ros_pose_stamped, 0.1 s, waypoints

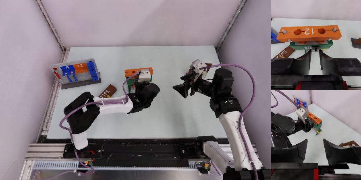R 257 -175 293, 61 75 -25, 78 -63 1, 62. L 342 -4 157, 96 6 -28, 7 -100 0, 28. Camera -179 16 960, 51 2 -86, 1 -100 -1
right_pose: {position: {x: 0.2571, y: -0.1746, z: 0.2932}, orientation: {x: -0.712, y: -0.344, z: -0.554, w: 0.260}}
right_gripper: {position: 0.0617}
left_pose: {position: {x: 0.3425, y: -0.0036, z: 0.1566}, orientation: {x: -0.798, y: -0.027, z: -0.602, w: 0.019}}
left_gripper: {position: 0.0284}

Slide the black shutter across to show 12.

right_pose: {position: {x: 0.2572, y: -0.1748, z: 0.2928}, orientation: {x: -0.713, y: -0.344, z: -0.552, w: 0.264}}
left_pose: {position: {x: 0.3363, y: 0.0204, z: 0.1546}, orientation: {x: -0.798, y: -0.029, z: -0.602, w: 0.022}}
left_gripper: {position: 0.0280}
